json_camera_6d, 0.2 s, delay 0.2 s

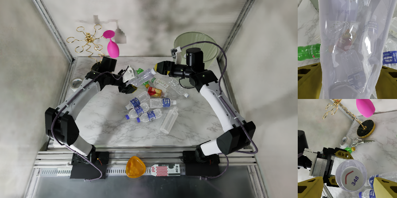R 51 -150 788, -82 -21 54, 56 -6 83, 56. L -79 -86 888, 72 7 69, 27 89 -36, 57. Camera 965, 1 -50 -87
{"right": {"position": [0.051, -0.150, 0.788], "rotation": [0.143, -0.976, -0.165, 0.561, -0.058, 0.826], "gripper": 0.056}, "left": {"position": [-0.079, -0.086, 0.888], "rotation": [0.641, -0.448, -0.623, 0.269, 0.891, -0.365], "gripper": 0.057}}

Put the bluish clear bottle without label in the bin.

{"right": {"position": [0.035, -0.141, 0.805], "rotation": [0.151, -0.975, -0.161, 0.566, -0.049, 0.823], "gripper": 0.056}, "left": {"position": [-0.079, -0.086, 0.888], "rotation": [0.641, -0.448, -0.623, 0.269, 0.891, -0.365], "gripper": 0.041}}
